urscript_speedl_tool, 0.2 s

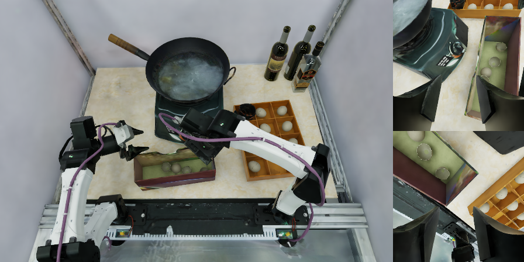R 18 761 334, -18 93 31, 66 -11 74, 53. L -214 733 370, 85 31 42, 37 21 -90, 57. Camera 959, -3 88 48, 100 4 0

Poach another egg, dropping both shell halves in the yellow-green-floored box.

speedl(in_tool([-0.112, 0.091, 0.011, 0.09, -0.16, 0.22]), a=5) # right
rq_move(101) # right
speedl(in_tool([0.055, -0.098, 0.082, -0.11, 0.18, 0.13]), a=5) # left
rq_move(86) # left
